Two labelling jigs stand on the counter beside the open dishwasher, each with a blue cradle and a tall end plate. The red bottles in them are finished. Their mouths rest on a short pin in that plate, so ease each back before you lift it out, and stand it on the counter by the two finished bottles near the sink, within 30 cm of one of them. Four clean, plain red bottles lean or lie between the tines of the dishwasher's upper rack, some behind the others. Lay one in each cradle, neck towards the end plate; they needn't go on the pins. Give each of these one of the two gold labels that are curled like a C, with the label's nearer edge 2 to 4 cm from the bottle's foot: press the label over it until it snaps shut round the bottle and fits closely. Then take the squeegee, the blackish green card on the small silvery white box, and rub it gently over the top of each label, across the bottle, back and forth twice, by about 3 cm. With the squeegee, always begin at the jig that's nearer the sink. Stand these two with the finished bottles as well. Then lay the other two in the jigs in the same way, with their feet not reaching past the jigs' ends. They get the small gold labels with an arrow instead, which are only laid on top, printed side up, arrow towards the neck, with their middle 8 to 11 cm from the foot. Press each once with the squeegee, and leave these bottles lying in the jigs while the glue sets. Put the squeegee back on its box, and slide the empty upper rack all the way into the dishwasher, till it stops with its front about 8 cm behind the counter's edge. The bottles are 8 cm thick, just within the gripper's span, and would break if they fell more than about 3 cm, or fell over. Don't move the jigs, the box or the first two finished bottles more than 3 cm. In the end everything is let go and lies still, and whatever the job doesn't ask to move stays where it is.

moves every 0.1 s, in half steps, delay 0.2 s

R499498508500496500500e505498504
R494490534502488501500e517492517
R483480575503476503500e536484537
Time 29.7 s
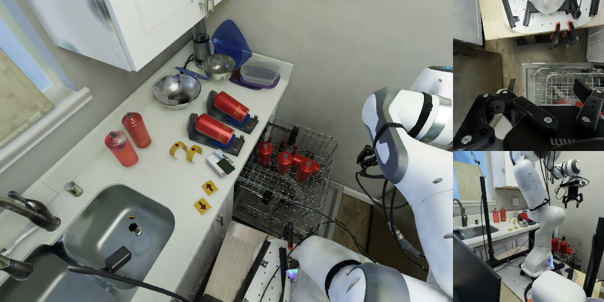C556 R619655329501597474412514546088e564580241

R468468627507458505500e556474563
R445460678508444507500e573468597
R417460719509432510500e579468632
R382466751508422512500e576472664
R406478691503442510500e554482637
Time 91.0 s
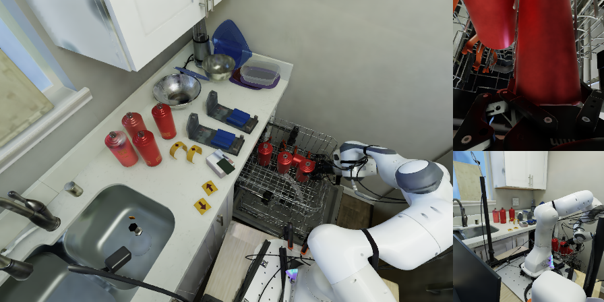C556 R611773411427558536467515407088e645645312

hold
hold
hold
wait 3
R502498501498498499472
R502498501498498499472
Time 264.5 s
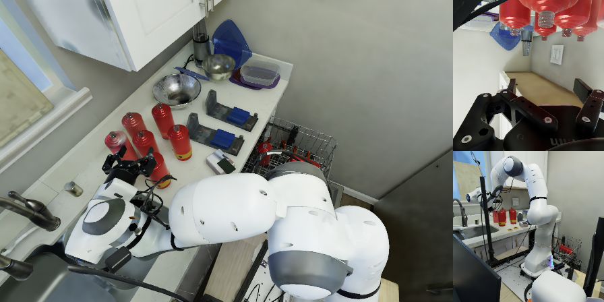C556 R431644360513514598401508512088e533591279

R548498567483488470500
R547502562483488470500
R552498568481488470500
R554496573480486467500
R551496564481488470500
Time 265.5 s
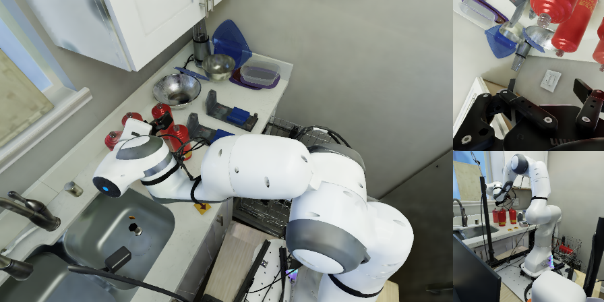C556 R443642389509535593410544493088e544586286

R566508546478490479500
R576510541477490483500
R585516536473490486500
R585520529473490488500
R596522523472492490500
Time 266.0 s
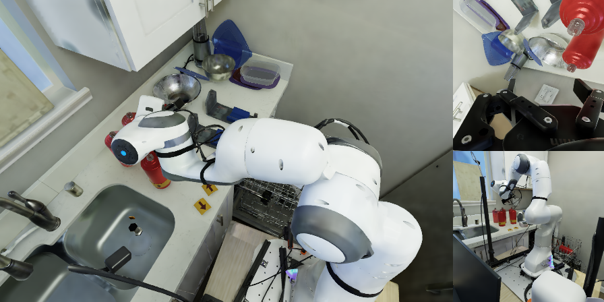C556 R453643400509548587417553480088e549584288

R602524519471492491500
R589522507477494494500
R593524502476494495500
R598530496474494497500
R594530494475496497500
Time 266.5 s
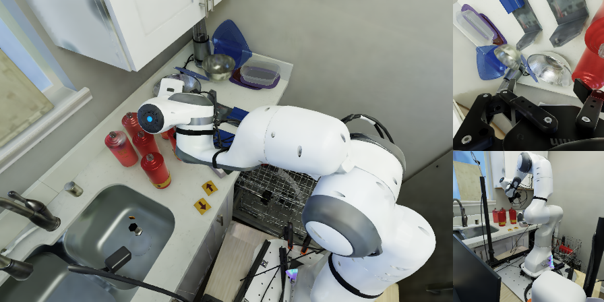C556 R466646408507562578421552467088e555582289

R601532493475496499500
R607534488474496501500
R606536486471496502500
R611536481471498504500
R612536480470498506500
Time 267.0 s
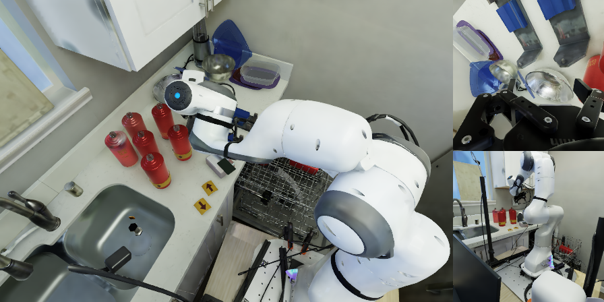C556 R480650411505574567422545456088e561580287

R612538475472498507500
R588530475479500505500
R587532472479500505500
R588536469476500506500
R599542468474500507500
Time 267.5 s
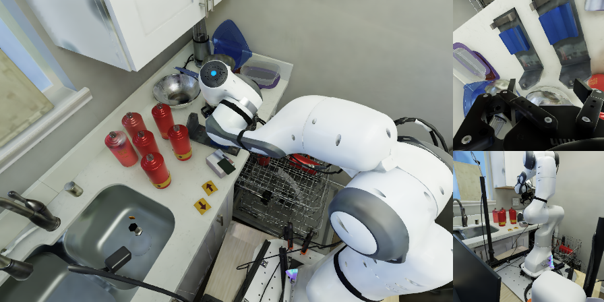C556 R497655412502584554421534449088e567578285

R588536471476500506500
R590538471476500506500
R590540469476498506500
R597546468472498507500
R578538467478498502500
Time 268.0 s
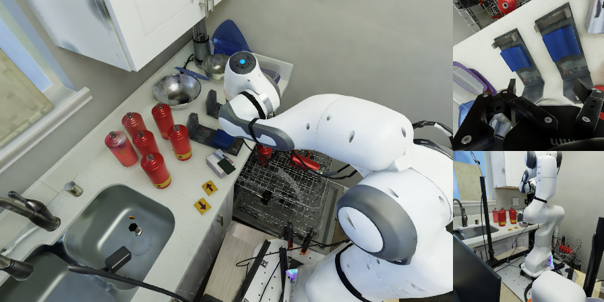C556 R510660412497590543420524445088e570578284

R578542467478498502500
R579546465475496504500
R583552467475496505500
R590558471475496504500
R590566476475494504500
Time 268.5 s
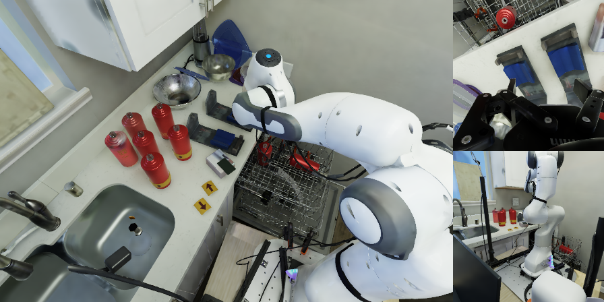C556 R524666412492594532420513441088e573578284

R577566477475494504500
R572574484478492502500
R569578487480490503500
R566578490480488503500
R564584494482486502500
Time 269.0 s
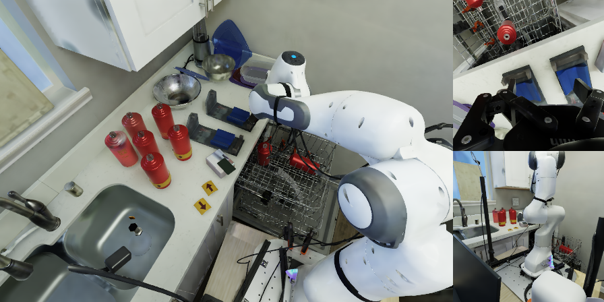C556 R539676412487597522423504437088e574578288

R560586499484486503500
R556588504487484501500
R540566502489488500500
R533568510494488500500
R529572515497486501500
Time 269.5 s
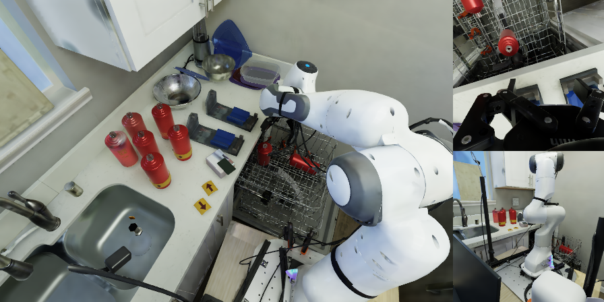C556 R550688413483598514428498431088e573581294

R533584521499484502500
R529570515498488499500
R527576520500486500500
R519580524504484500500
R517590528508480501500
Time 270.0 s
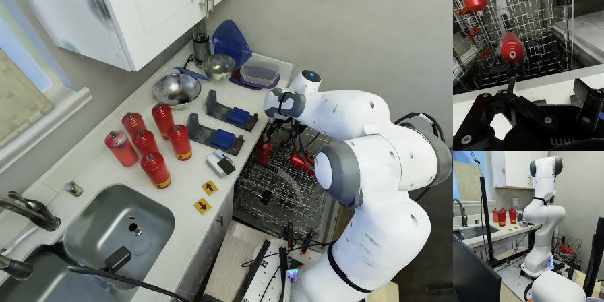C556 R556701416481598512435497424088e571584303

R513580522506484500500
R513584522506484500500
R512584526506482500500
R512590530508480501500
R510578525506484500500
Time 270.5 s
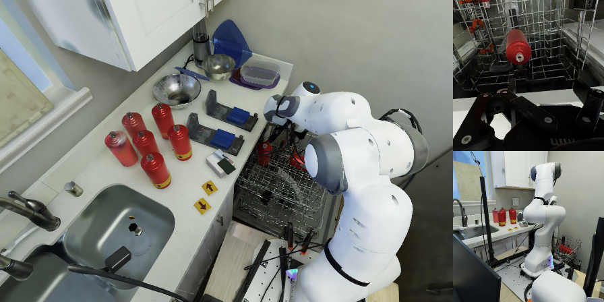C556 R560715422479597515445501417088e569590312

R512584526508482501500
R511586528508482501500
R510590529510480502500
R510580525508484501500
R508574524506484502500
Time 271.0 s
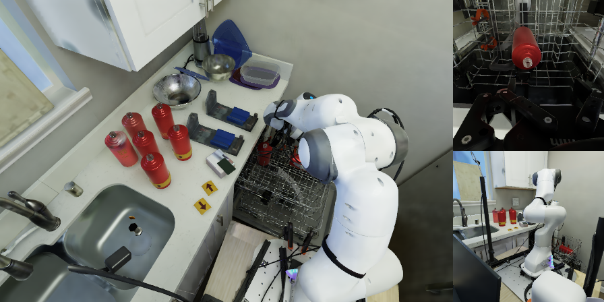C556 R563729427477596518455507411088e570598322

R505564521506486502500
R501556520506488502500
R500548517506490502500
R500542513504492501500
R499536508502494501500
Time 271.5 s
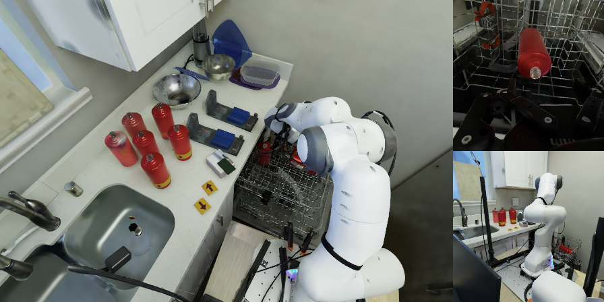C556 R566741431475594521464511407088e573606329

R498530506502494501500
R498528506
R497526503501496503500
R497526503501496503500
R497524501
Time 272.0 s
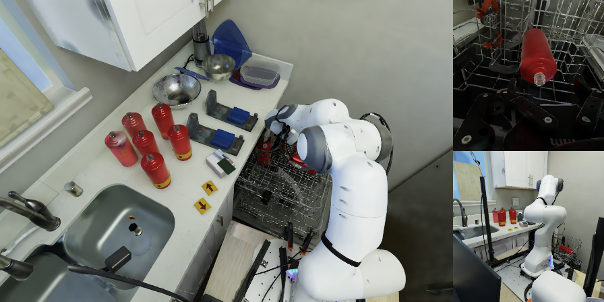C556 R566746433474594522468513406088e574609332

R496518499
R495514496
R493510495
R494508493
R494508493
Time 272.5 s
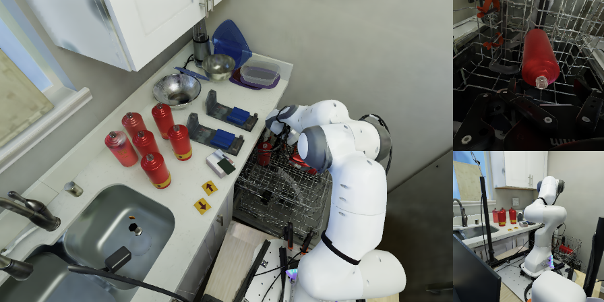C556 R567748434473594523470514406088e576612334

R496508494
R498506495
R500504496
hold
hold
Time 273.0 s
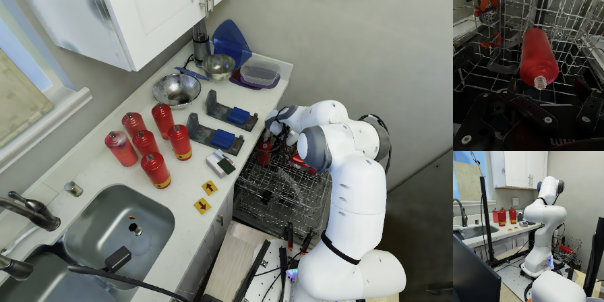C556 R566749434472593522470513406088e576612334

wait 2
R497510501504498512500
R494520504507496526500
R495532507512494536500
R500540511514494542500
R496542516516492544500
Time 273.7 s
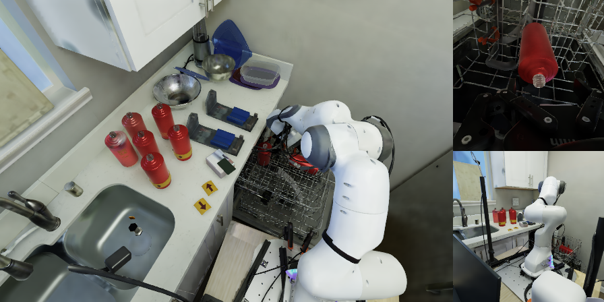C556 R564751434466591524470513406088e580614335

R489540519515492546500
R482538521514490548500
R478536524514490550500
R478536524514490548500
R478536524515492546500
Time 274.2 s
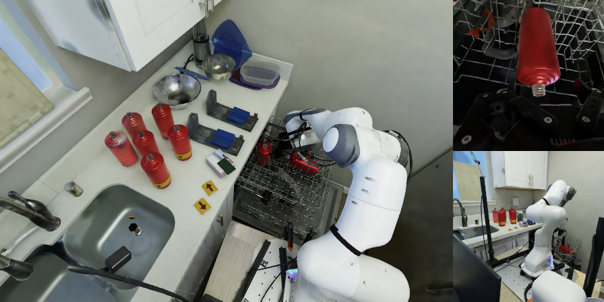C556 R565758434443576530469514406088e597623338

R474532524511494534500
R470528523509494522500
R464524523504496512500
R460518521504496508500
R463516518502496505500
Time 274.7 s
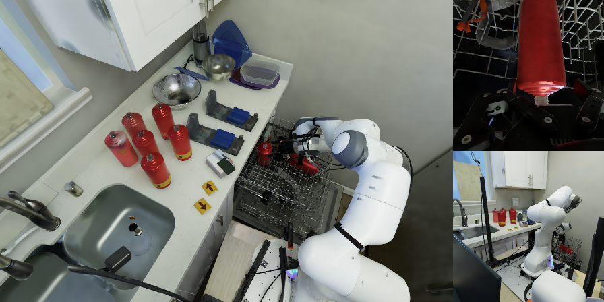C556 R563765437428561533468513406088e607635340

R469518514
R474520512
R477520511e493528508
R477520511e495528509
R479520509
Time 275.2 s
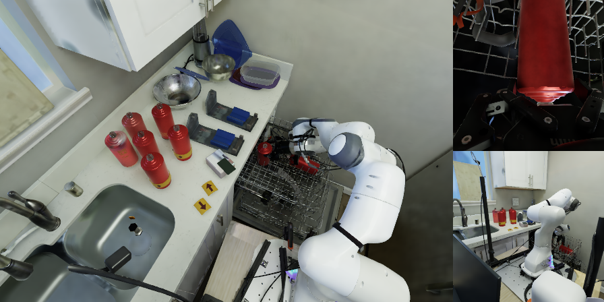C556 R558767439426559534468514406088e606640341

R485520507
R492518504
R495514502
R497512501499496497500
R497510501499494497500
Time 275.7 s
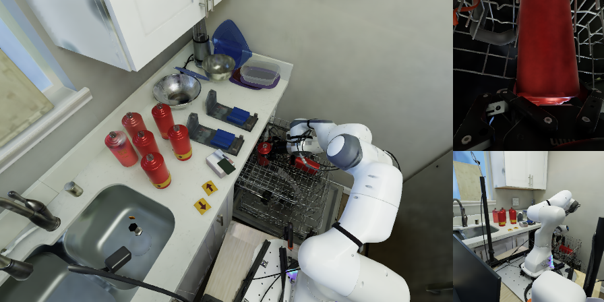C556 R555769440426557534468514406088e606643342

R498510499497494497500
R498510499
R496506499
R496504499
hold
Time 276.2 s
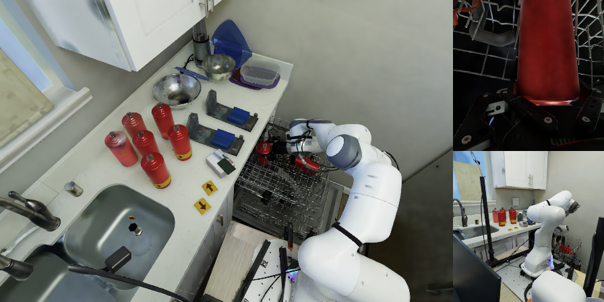C556 R555770441426558533470515406088e606644342

hold
hold
hold
R501496496
R501496498
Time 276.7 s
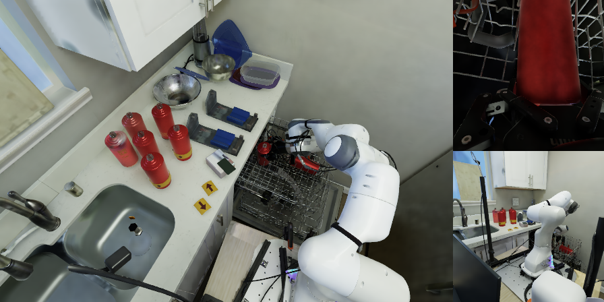C556 R555771441426559532470513406088e605645342

R501496498
R499496497
hold
hold
R500496500502500501472
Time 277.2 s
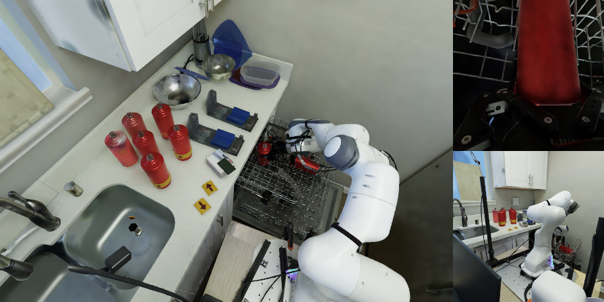C556 R555771441426559532470513405088e605645342

R500496500502500501472
R500496500500500500475
R501496498500500500475
R501498498500500500475
hold
R496448494
R492400488
R499362478
R510332472
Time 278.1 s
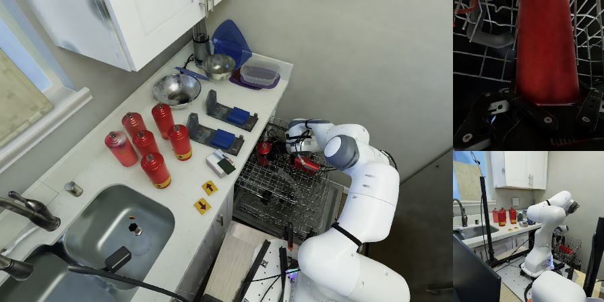C556 R555770440425559531470513405084e605643342

R512360473
R546376457
R575392442
R600396432
R616390430
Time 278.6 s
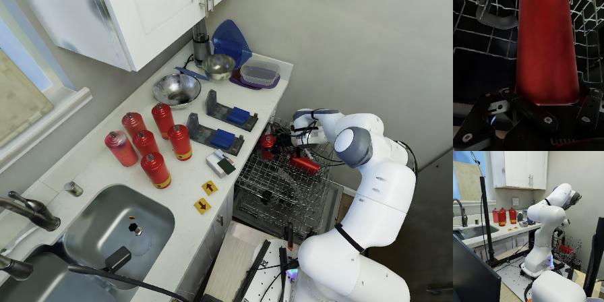C556 R558751438427560531471514405084e606627337

R597380429
R571370428499500502490
R528364431498500499490
R495362434496500499490
R460358436492502499490
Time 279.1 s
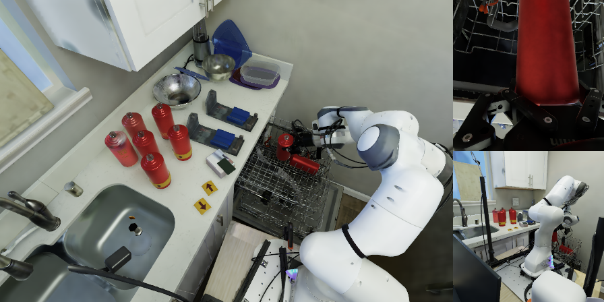C556 R578736429426559533468512406084e612613326

R437352438492504499490
R417346442491506501490
R435378457496506500490
R429378455496506500490
R425374455494508500490
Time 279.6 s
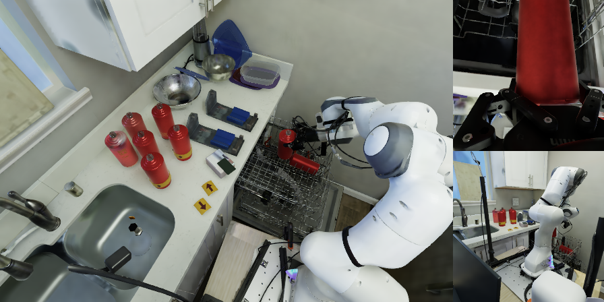C556 R574718420427561530468508406084e605597315

R412362455493508502490
R401356457494508500490
R424384470496508499490
R422388469497508497490
R412390472497510497490
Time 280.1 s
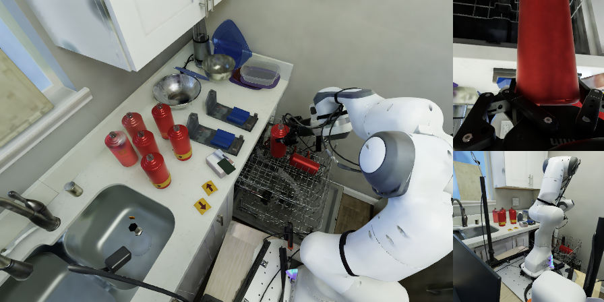C556 R560699413427562528465502406084e593585303

R393382473497510497490
R388388480498510495490
R390398485500510494490
R403410492500510494490
R432432500502510494490
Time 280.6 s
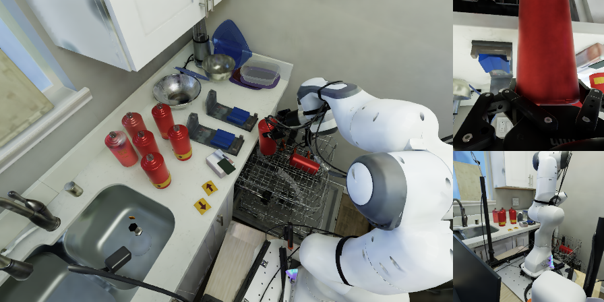C556 R541682407430566527463498407084e579579289

R435440508504512495490
R438444511505512493490
R437446515505512493490
R437446515507510494490
R451448518507508494490
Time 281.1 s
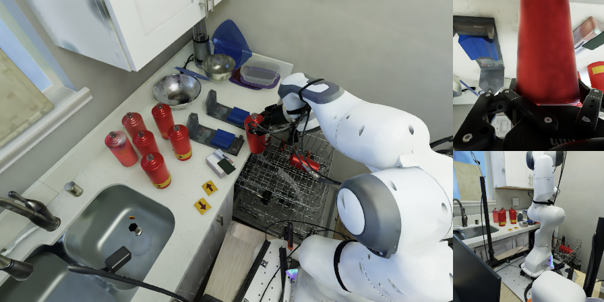C556 R527674405432569526461496408084e572577281

R461460520506508496490
R468468522508508496490
R471476526508508496490
R473478526508506496490
R472480524507506498490
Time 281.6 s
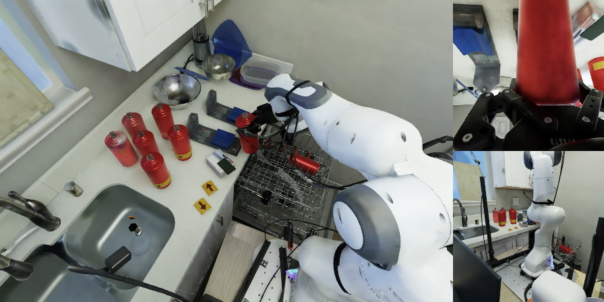C556 R519672403434570527459496409084e570577279

R472482524507506498490
R474486524507506498490
R476486525507506498490
R480484525507506498490
R484480526506504500490
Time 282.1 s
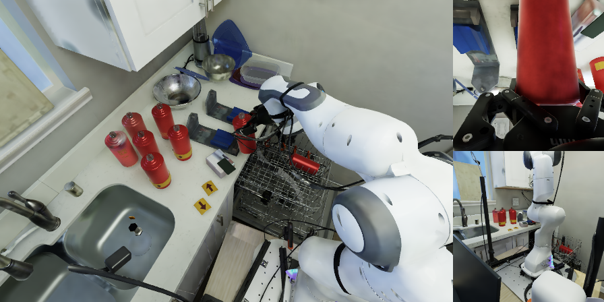C556 R516672403436571528458497409084e569577279

R488478526506504500490
R490478526506504500490
R490476526506504500490
R490476526506504500490
R489476524506504500490
R489480519
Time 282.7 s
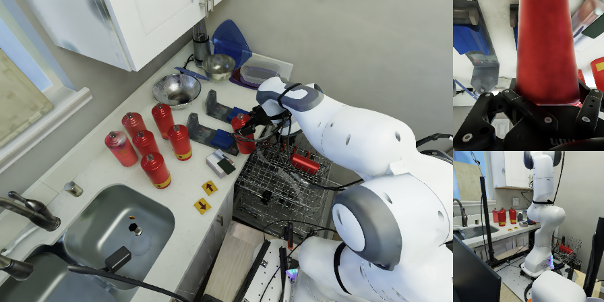C556 R515673403436571528457498410084e569577280

R491488512
R495496507
hold
R502504501
hold
